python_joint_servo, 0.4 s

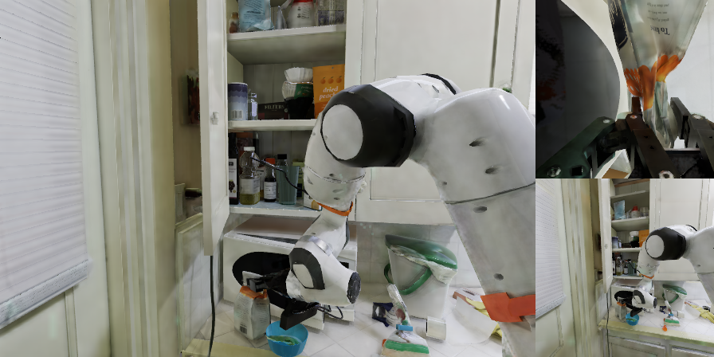R joints 30 24 -34 -131 157 128 -152, 682 5 162, 93 23 -28, -21 97 8, 32. Camera -64 418 568, 85 -52 -11, -52 -85 1
arm.servo_j([0.520, 0.413, -0.588, -2.280, 2.744, 2.233, -2.658])
arm.gripper.move(0.032)

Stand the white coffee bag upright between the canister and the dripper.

arm.servo_j([0.602, 0.319, -0.670, -2.321, 2.706, 2.262, -2.649])
arm.gripper.move(0.000)
